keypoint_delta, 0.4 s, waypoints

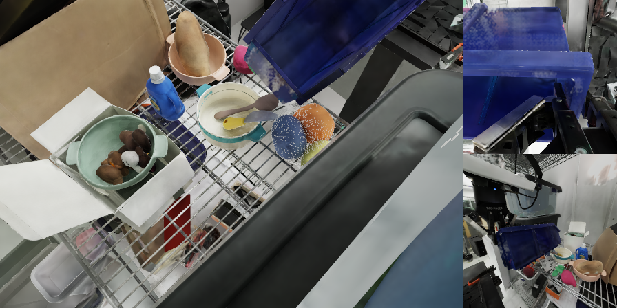R 294 288 518, 6 100 -1, 73 -4 68, 15. Camera 546, -1 89 45, 100 1 0

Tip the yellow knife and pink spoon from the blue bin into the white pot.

R505557511550475428527481407
